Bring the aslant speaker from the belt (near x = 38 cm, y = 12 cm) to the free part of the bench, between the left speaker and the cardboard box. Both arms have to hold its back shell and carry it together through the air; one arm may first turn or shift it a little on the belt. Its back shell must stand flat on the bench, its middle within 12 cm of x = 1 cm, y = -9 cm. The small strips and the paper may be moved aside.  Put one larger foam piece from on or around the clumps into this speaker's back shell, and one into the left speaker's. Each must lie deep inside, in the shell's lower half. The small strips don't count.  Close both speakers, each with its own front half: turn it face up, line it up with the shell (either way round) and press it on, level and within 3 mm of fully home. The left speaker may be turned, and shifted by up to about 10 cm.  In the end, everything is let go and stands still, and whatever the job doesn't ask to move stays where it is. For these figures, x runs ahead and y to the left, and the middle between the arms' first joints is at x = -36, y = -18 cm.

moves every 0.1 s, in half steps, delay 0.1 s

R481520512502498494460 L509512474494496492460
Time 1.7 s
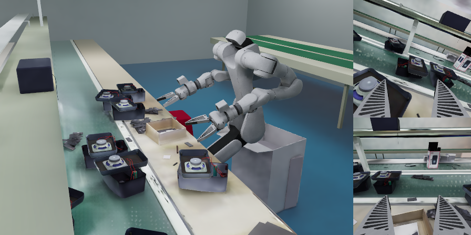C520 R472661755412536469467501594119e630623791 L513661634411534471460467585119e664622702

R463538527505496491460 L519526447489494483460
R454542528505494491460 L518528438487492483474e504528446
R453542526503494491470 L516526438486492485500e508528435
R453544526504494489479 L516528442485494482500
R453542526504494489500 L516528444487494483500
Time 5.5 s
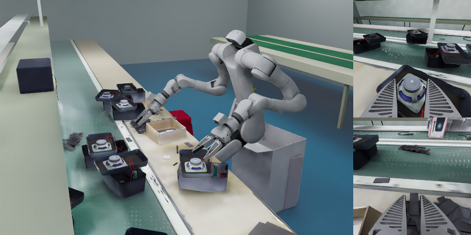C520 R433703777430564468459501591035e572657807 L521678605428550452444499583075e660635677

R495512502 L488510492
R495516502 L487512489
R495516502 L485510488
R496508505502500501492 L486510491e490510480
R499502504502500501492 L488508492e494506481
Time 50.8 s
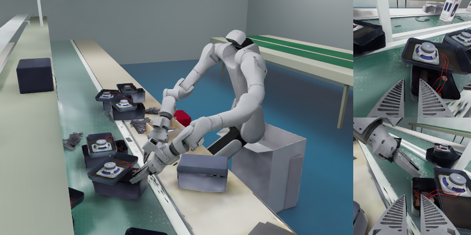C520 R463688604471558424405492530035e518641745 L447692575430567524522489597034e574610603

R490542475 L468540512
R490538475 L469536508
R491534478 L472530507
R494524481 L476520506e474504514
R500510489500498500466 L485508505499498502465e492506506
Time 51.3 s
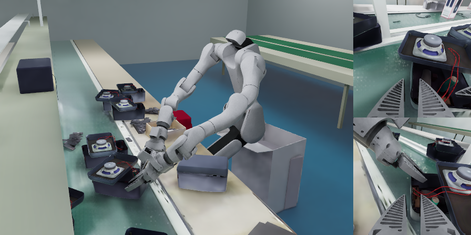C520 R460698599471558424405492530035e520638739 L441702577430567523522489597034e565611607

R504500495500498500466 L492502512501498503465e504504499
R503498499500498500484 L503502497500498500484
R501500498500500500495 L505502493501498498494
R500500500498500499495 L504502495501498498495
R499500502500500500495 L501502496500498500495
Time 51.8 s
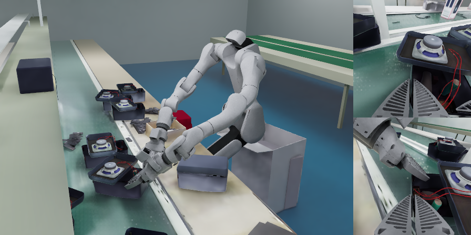C520 R460699597472558424405492529006e520637737 L439703578429566523522489597006e564611608

R499490502 L501494496
R500484500 L501486496
R498468499 L499470496
R496458499 L499458496
R496470499 L499472496
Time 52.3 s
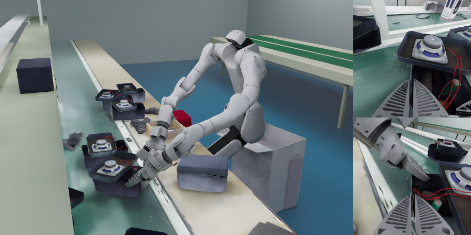C520 R461695597472559424405491529006e519637738 L440698578429567523522489597006e566611607

R497488501 L499490496
R497496501
R497496501
R496496501 L499498497
R496496501 L499498497
R497496501 L499498497
R497496501 L499496497
R498496499 L499498497
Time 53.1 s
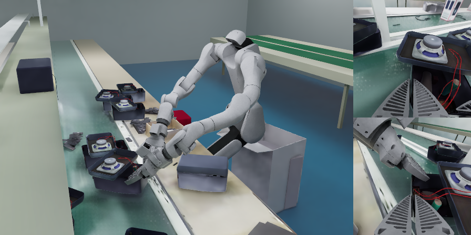C520 R460693598472559424405492529006e518637738 L440697578429566523522489597006e568611606

R498498499
hold
R509474503 L511474500
R520448509 L522448504
R529434514 L533436510
R534436518 L538438513
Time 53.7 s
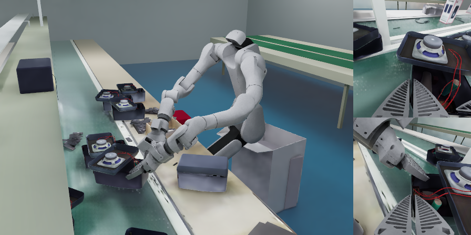C520 R463684599471558424405492529006e517638741 L442687580428566523521489597006e575610604

R535446532500498500495 L539450527
R535458544 L539460539
R534476559501496498495 L541478553499498497495
R533488567 L538490560
R526500552 L530502547
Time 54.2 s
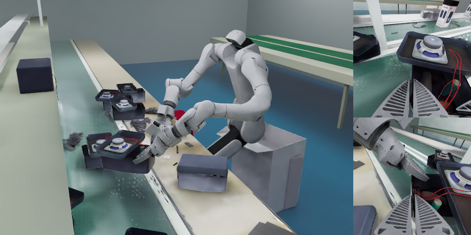C520 R471672610473557423404492528006e517642748 L450675590428565522520489597006e590610601

R524506553 L528506548
R524502564 L528500559499498497495
R525504566502498501495 L529504561e536532513
R526510569e498518559 L531510562e535536515
R528508571e497516563 L532508566500498500495
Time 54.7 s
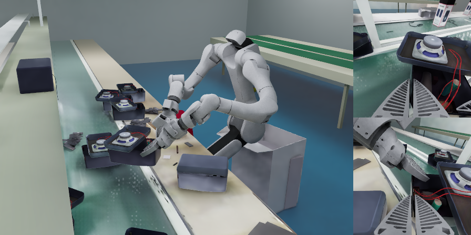C520 R476670622474557422404492527006e518648758 L456674602428566521519489598006e598615603

R526508571503498499495 L532506565
R531510568 L537508562
R537512568502496501495 L542508562501498498495e541522517
R538514567e506510568 L542510560e541518515
R544516562 L548512555498496499495
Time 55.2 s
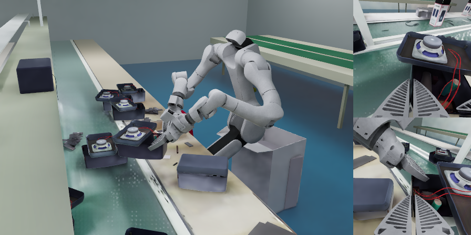C520 R484670638476557422403492524006e519651773 L465674618428566520517489598006e607622607

R545514558502498501495 L551510552
R548518557502496501495e510502567 L554514551500496500495e554512521
R551522554502496501495e504496572 L557518548e560498517
R552520550502496501495 L559518542500496500495
R553522547 L560518540
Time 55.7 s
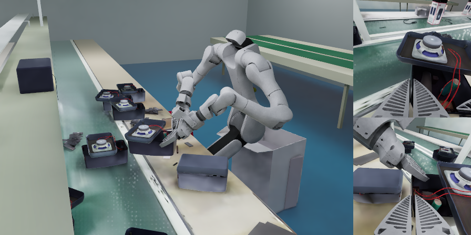C520 R498672652478557421403492521006e522652790 L479676631427566517514490598006e622626613

R556526545503496499495 L561522539500496500495e568490524
R557528544e514488569 L563524537500494500495e573476522
R552526540502496501495e511484565 L561522532
R550532539502494501495 L556528533501496498495
R548540538 L554534532500494500495
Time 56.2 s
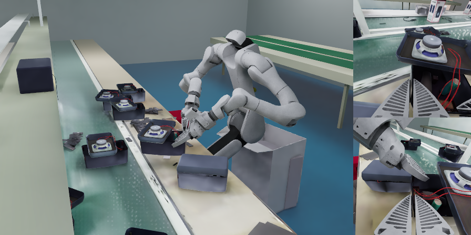C520 R512677662481558421402492517006e527650804 L494681640426566515510490599006e637625620

R539534533500498500495 L546530527e554482528
R534542529500496500495 L540536525502494501495e548480526
R530548528500496500495 L537544522
R522538523 L528534516
R515532518502498501495 L521528514500496500495
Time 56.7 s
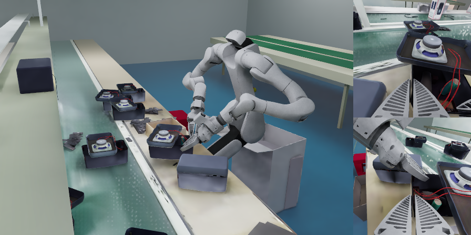C520 R520686668484557420401492514006e532647816 L503690645426566512507489599006e648622626

R512534515 L518528510
R512534515500498500495 L518528509
R509528512 L514522507500498500495
R505520510 L509514505
R502518507 L505512504
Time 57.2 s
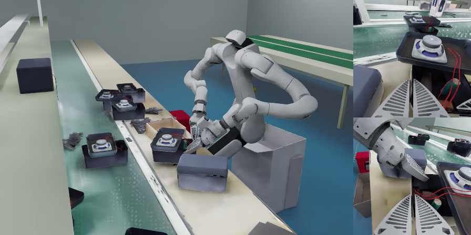C520 R523692670485557419401492512006e535644821 L507696648426566510505490599006e652621629

R501518504502498501495 L502512501
R501518504 L502512501
R499514504 L500506500
R497514503 L500506500
R497516503 L497508501
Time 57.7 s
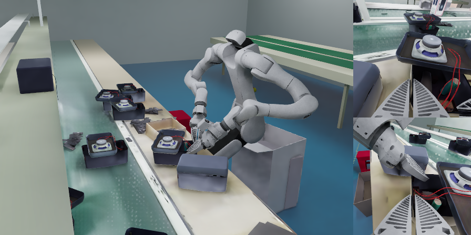C520 R524695671486558419401492511006e536644822 L508699648426566510504490599005e652621630

R497516503 L497510501
R497512503 L497506501
R497508501499502502525 L498500499499500502525
R497506501499502502525 L498498499499500502525
R503506503500500500519 L499498502502500501519
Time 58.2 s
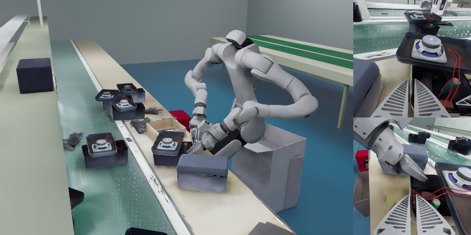C520 R523696671485557419401491512019e536644823 L507701648426566510504490599018e652621630

R508506503
R510506501 L499498504
R508504501 L498500506
R504502499 L499500504
L499500504
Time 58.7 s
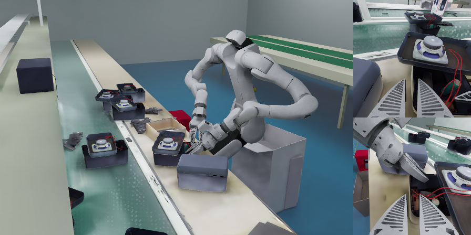C520 R523697671485558420401491512029e537643823 L507701648425566510504490599028e652621630

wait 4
R504472508 L509472499
R507444517 L517446495
R508444543501500498511 L511432498498500499522
R509458565499502496511 L503430503500500500522
R509480575499502496506 L480434503497498501537
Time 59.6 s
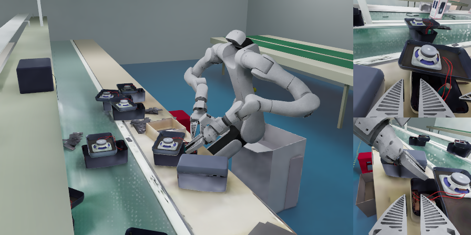C520 R525688676486557419401493512036e535638828 L509690648425566510504489599042e654620631

R510500580500502494500 L461442507497496503528
R509508582498502493500 L451440506494496506515
R502506554e516420544 L466460501494498504500
R494506553501502496507 L468474512492492510500e479506486
R496508566503504492507 L465482528491486514500e484514497
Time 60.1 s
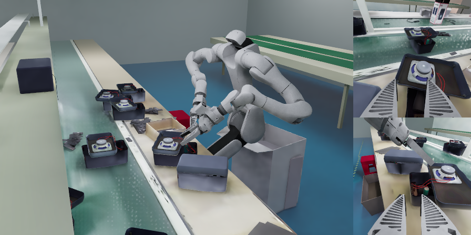C520 R524684691486555417401495514040e539615844 L501678651423564507501491600073e646628630

R510518591503504486500e641450546 L463480533490484516500
R521518579503502486500e638468536 L474482514493490513500
R497516599505506487500e666476534 L474482514493488513500
R473520618508508488500e674474530 L473490529491484514500
R457528633510512489500e664470522 L466482530491482520500
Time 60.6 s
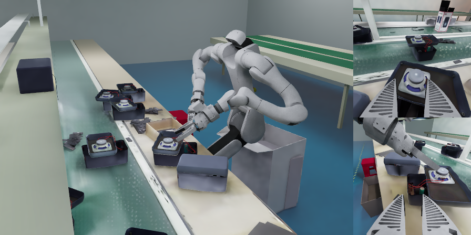C520 R522681697487552415401496513044e553613848 L495677660418556495491496600073e641634631

R472536613512512489500e618472514 L474482512493488513500
R487528578508510490500 L489490494496494505500
R469502557503504497500 L495494490
R454498562503506499500 L500498494e508506513
R471500539 L501500496e509508518
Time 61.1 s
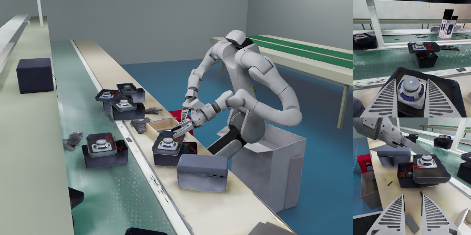C520 R513684718484557419402499519044e575609850 L491674663414550487485499599073e637640634

R472498537
R461492550501504498500 L499498496
R453494560501506498500 L499498496
R471496539 L499498496
R470496536500504500500
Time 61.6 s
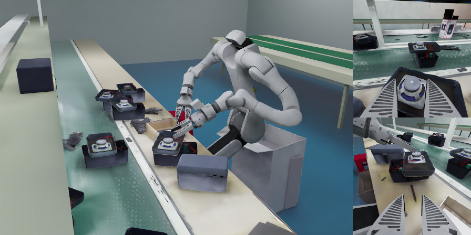C520 R504684729483558421402500522044e580607850 L491674662414550487484499599073e637641635

R460492547500506500500
R451492559503506499500 Le506506513
R470496536 Le505506515
R470496536500504500500e508510496
R461492550500506500500e508512494
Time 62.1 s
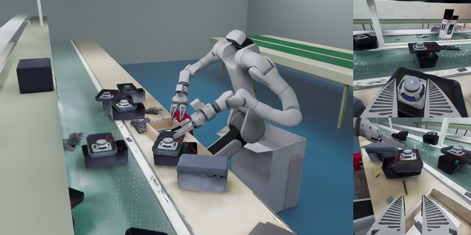C520 R497683740481559422403501524044e581607850 L491674662414550487484499599073e638642637

R444488561501506503500
R466492537
R466492535500504500500
R458490547
R448490556500506500500
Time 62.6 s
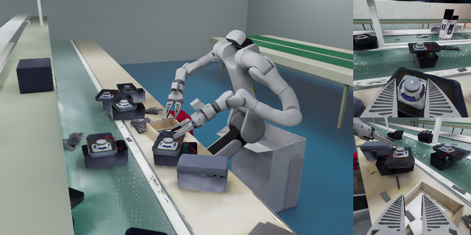C520 R488682752479560423404501527044e582609849 L491674662414550487484499599073e638642637

R465490534
R466492535502504501500
R458494547
R451496555502504501500
R465494532
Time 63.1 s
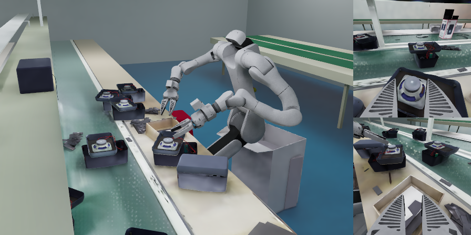C520 R478683766476562425405501531044e578610850 L491674662414550487484499599073e638642637

R465498532502504501500
R457502544503504499500
R449504554504504499500
R465498532
R465502532504502501500
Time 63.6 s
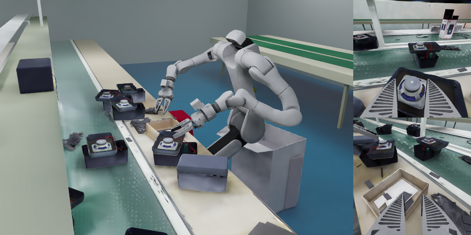C520 R470685775475564428406501534044e573610850 L491674662414550487484499599073e638642637

R457510544504504499500
R452514553507504498500
R468508531 Le503504510
R468510529504502499500e474512495 Le503504510
R462518542505502498500e468512495
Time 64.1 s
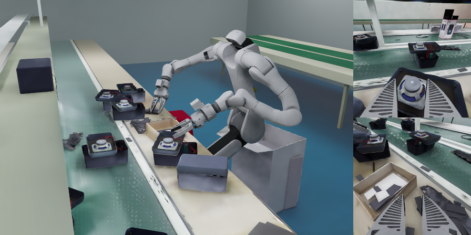C520 R462688786474568431407501536044e566610850 L491674662414550487484499599074e638642638

R453518549506504500500
R463508532
R472506524504502499500
R474508525
R477508524504502499500
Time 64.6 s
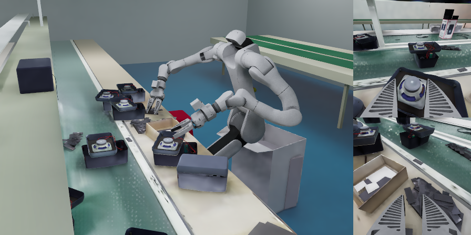C520 R455693795474571435408500538044e560612849 L491674662414550487484499599074e638642638

R477504517
R481502512
R484500509502500501500
R485498505
R488500504
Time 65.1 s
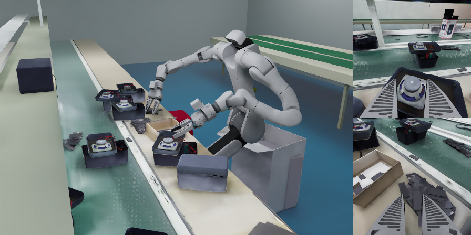C520 R451695800473573437408500539044e556612849 L491674662414550487484499599074e638642638

R488498504
R489496502500502500500e493512495
R488498504e494514494
R490498503
R493496502
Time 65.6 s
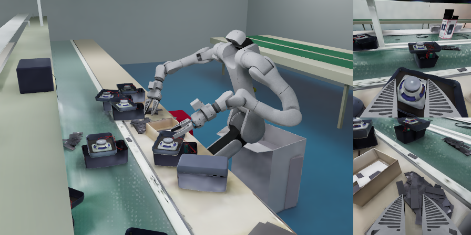C520 R450696801474574438408500539044e554613848 L491674662414550487484499599074e638642638

R496498501
hold
hold
R498496499
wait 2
R491514488500500500491 L496506501
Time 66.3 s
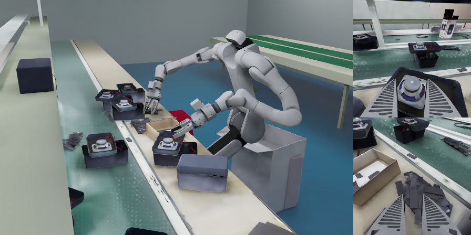C520 R449696802473574438408500539044e553613848 L491674662414550487484499599074e638643638

R487530478501498498491 L490512499
R482532474 L485516499
R475522476e481520489 L482514498
R482510485e493526489 L487506500
R482500491 L487506500
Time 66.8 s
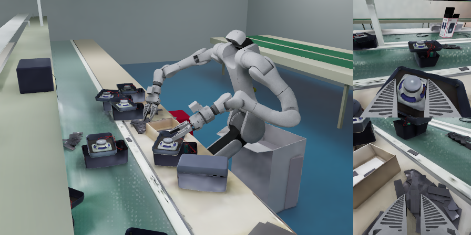C520 R447703797475575438408501538035e549615846 L489677662414550487484499599074e637644638

R494510494 L485512499
R497516497 L484514498
R492512497e501524492 L484512498
R492504497499500502493e503526491 L484512498
R495498496499502502493 L485510499
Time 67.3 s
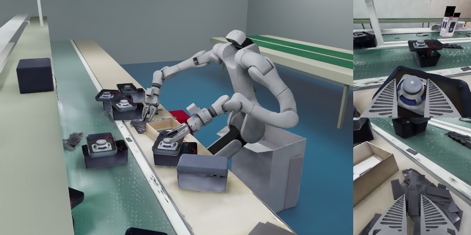C520 R446706796475575438408500538033e549619845 L486681661414550487484499599074e634645638

L487508500
L492502499
R501504503 L492502499
R499506502 L491504501
R499506502e500516494 L489506500
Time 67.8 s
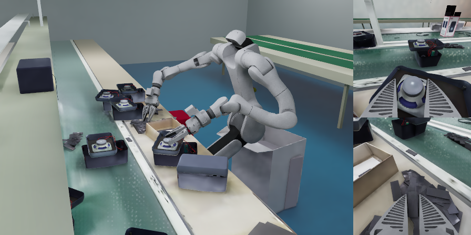C520 R446706796474574438408500538027e549621844 L484683661414550487484499599074e633646638

R499506502e501518492 L489506500
R499500497498500499473 L494502500500502500460
R501500496498500499473 L496500501500502500460
R503502499500500500483 L497500501500500500460
R503502499500500500483 L499500504502500501460
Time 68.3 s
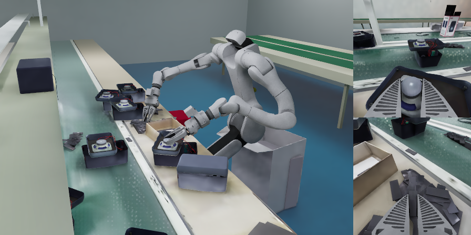C520 R446707796474574438408500539018e550623843 L483683660414550487485500599051e632646637

R500500500500500500483 L499500502502500501460
L499500502500500500460
hold
hold
hold
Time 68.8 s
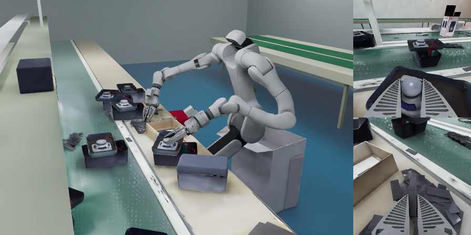C520 R446707796474574438408500538018e550623843 L483683661414550487485499599051e632646637

hold
R500470500496496501490 L508488501501508498490
R500438500490494503490 L519476500501516498490
R501448498492494504490 L518478502500514500490
R509456486490492503490 L519492507500520500490
R511442474486488504490 L520492503500528500490
